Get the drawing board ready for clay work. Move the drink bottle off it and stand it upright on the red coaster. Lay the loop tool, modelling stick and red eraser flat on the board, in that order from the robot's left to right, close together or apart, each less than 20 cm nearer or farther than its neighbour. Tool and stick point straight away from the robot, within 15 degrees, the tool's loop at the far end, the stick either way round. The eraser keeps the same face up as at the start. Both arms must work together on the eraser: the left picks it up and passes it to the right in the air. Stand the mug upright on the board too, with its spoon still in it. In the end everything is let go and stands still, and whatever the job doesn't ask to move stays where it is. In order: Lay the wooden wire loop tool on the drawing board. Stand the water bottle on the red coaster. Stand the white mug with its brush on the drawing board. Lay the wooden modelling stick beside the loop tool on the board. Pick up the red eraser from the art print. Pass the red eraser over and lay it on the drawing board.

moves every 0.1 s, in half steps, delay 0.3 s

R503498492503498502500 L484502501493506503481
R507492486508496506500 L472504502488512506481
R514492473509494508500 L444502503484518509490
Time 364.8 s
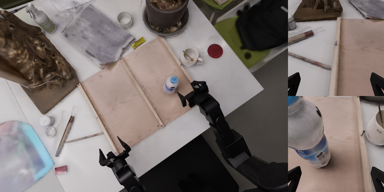C579 R555737307456561566583499556100e625747225 L460740239448539576583500556095e514746136

R520492468510492510500 L433510502480522508500
R518486471515492510500 L425512499476522510500
R520486475516492509500 L423512498476522510500
R515486479516490509500 L427512500477522508500
R514488483516490509500 L427514500474522509500
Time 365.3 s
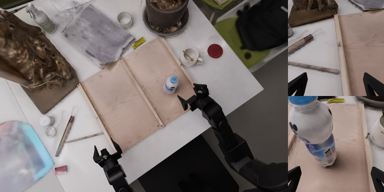C579 R555735302447551567580503560100e629747220 L449740240457546578590514541079e499742134

R508488488516490509500 L431516501474522509500
R503490492516490509500 L434518503475524507500
R497492498515490510500 L433520502475522507500
R493500503514492507500 L430520500475522507500
R489508509513492506500 L431518498474522506500
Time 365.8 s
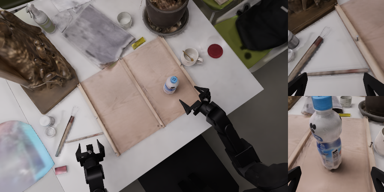C579 R555731298435534568573503568100e636746215 L433741240469558575594530516079e476729134

R484512513513490506500 L429518497474520506500
R492514512506494502500 L432516499477518506500
R500512507 L440520495478514507500
L448522491479510510500
L468522487484506506500
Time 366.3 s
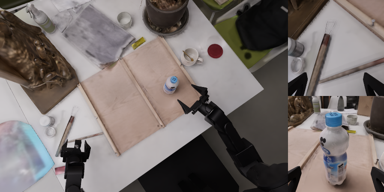C579 R552730299429520567569502572100e639745215 L416742242481570569592538488079e459714139

L472516491487504505500
L472516491487506505500
L469510493488506506500
L469510488488504506500
L475514487488502506500
